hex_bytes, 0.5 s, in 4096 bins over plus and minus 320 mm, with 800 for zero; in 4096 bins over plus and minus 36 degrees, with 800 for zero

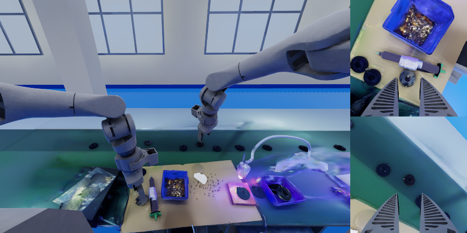R 166 479 666, 8 89 45, 76 -34 55, 57. L -142 556 368, 6 100 3, 50 -1 -87, 56. Base. Camera 602, 0 46 89, 100 0 0

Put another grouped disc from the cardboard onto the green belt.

8118067F480080980E8448017FA80080980380283C800800800
